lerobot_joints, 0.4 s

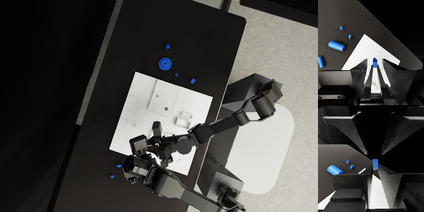R joints 51 123 78 35 20 -19, 429 181 169, 85 51 -16, 53 -76 37, 9. L joints -5 103 98 -56 2 -44, 442 205 200, 48 -8 -88, 53 -77 36, 36. Camera 414 40 1196, 2 -4 -100, -93 -38 0
{"right_j1.pos": 50.8, "right_j2.pos": 122.6, "right_j3.pos": 77.9, "right_j4.pos": 34.8, "right_j5.pos": 19.6, "right_j6.pos": -18.8, "right_grip.pos": 11, "left_j1.pos": -4.6, "left_j2.pos": 102.9, "left_j3.pos": 97.6, "left_j4.pos": -55.9, "left_j5.pos": 2.4, "left_j6.pos": -43.6, "left_grip.pos": 41}

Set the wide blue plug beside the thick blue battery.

{"right_j1.pos": 50.8, "right_j2.pos": 122.6, "right_j3.pos": 77.9, "right_j4.pos": 34.8, "right_j5.pos": 19.6, "right_j6.pos": -18.8, "right_grip.pos": 1, "left_j1.pos": -4.7, "left_j2.pos": 103.4, "left_j3.pos": 96.1, "left_j4.pos": -53.7, "left_j5.pos": 2.5, "left_j6.pos": -43.7, "left_grip.pos": 43}
